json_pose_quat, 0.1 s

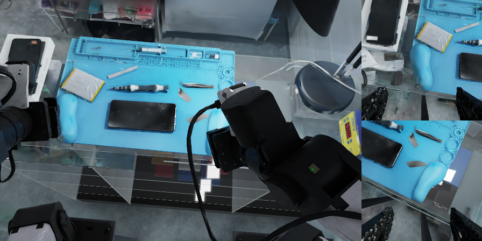R 205 -89 157, 50 21 -84, 41 -91 2, 64. L 215 277 169, 59 9 -80, 14 -99 -1, 74. Camera 1 0 702, 38 1 -93, 8 -100 2
{"right": {"position": [0.205, -0.089, 0.157], "rotation": [0.049, -0.937, -0.204, -0.280], "gripper": 0.064}, "left": {"position": [0.215, 0.277, 0.169], "rotation": [0.027, -0.946, -0.063, -0.316], "gripper": 0.074}}

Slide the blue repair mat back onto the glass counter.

{"right": {"position": [0.203, -0.078, 0.162], "rotation": [0.072, -0.926, -0.231, -0.291]}, "left": {"position": [0.208, 0.277, 0.162], "rotation": [0.028, -0.949, -0.087, -0.302]}}
